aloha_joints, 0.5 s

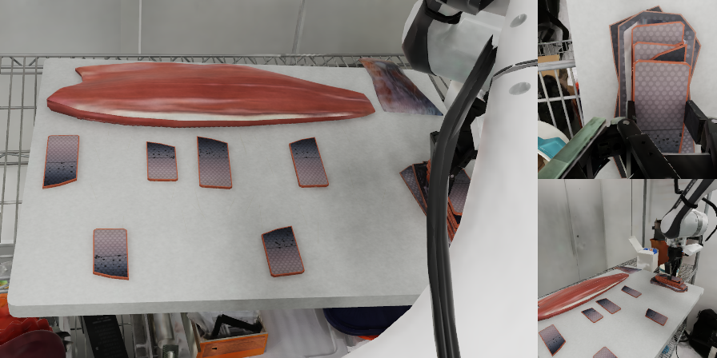R joints -16 47 -10 -93 11 140 -30, 622 -284 81, 0 0 -100, 3 100 0, 48. Camera -126 180 744, 74 -18 -64, -13 -98 13
[-0.280, 0.828, -0.169, -1.629, 0.185, 2.450, -0.522, 0.54]

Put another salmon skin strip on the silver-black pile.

[-0.266, 0.792, -0.174, -1.639, 0.181, 2.424, -0.508, 0.72]
